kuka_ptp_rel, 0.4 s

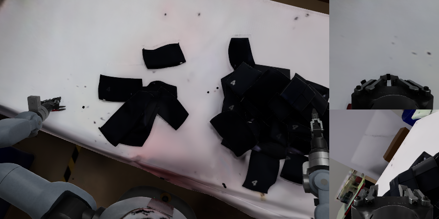R joints -53 16 15 100 133 0 14, 634 -434 302, 95 11 -30, -20 -54 -82, 45. L joints 106 8 -13 -80 -116 -12 4, 388 691 19, 64 20 -74, 30 -95 1, 10. Camera 131 -2 1228, 31 12 -94, 37 -93 0

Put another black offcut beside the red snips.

R: GRIP(46.0)
L: PTP_REL {A1 -0.83, A2 -0.50, A3 1.12, A4 0.48, A5 -0.72, A6 0.02, A7 -0.30}
L: GRIP(3.5)
